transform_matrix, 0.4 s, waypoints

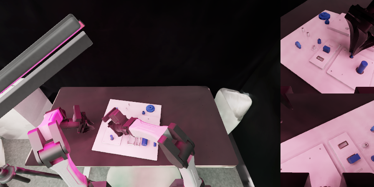R 321 131 45, 41 48 -77, 77 -64 1, 9. L 347 286 76, 33 -82 -48, -93 -37 0, 28. Camera -89 2 882, 65 -1 -76, -3 -100 -1
right matrix: 0.488 0.770 0.411 0.321 0.599 -0.638 0.483 0.131 0.635 0.011 -0.773 0.045; gripper: 0.009
left matrix: 0.182 -0.927 0.328 0.347 -0.441 -0.375 -0.816 0.286 0.879 0.004 -0.477 0.076; gripper: 0.028

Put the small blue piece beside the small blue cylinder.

right matrix: 0.489 0.769 0.411 0.322 0.598 -0.639 0.485 0.133 0.635 0.009 -0.772 0.042; gripper: 0.000
left matrix: 0.181 -0.927 0.327 0.347 -0.442 -0.374 -0.815 0.286 0.879 0.003 -0.478 0.075; gripper: 0.029
